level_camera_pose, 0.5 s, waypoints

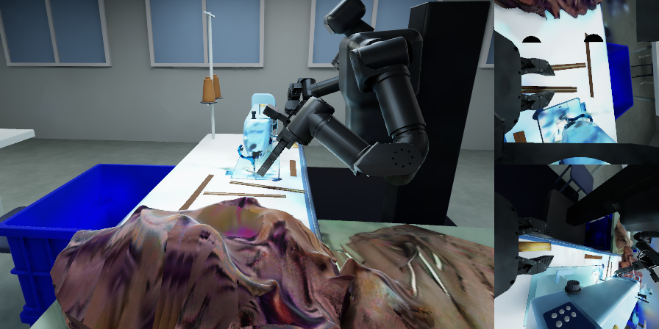R 235 376 1604, 3 71 -71, -100 0 -4, 49. L 53 375 1058, -53 83 16, 30 0 96, 43. Camera 446, 0 32 95, 100 0 0
R559594651503571429400500496049 L513594514447583516530500596043

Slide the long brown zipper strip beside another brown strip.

L518595518450585518535500594044
